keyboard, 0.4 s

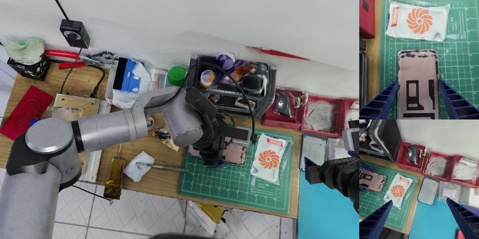R 346 775 131, -8 82 56, 99 0 15, 103. L 129 933 180, 51 86 -11, -19 -1 -98, 76. Camera 961, 0 96 27, 100 0 0

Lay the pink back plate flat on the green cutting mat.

L> d3 f5 z13
